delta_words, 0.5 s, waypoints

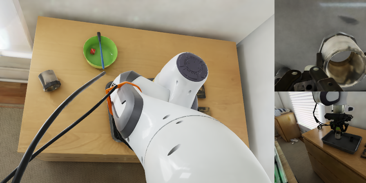R 213 767 203, 0 100 0, -99 0 -16, 53. Camera 850, 22 93 31, 97 -23 0

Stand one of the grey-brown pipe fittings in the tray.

R right 12 down 22 near 2 cw 1 close 40
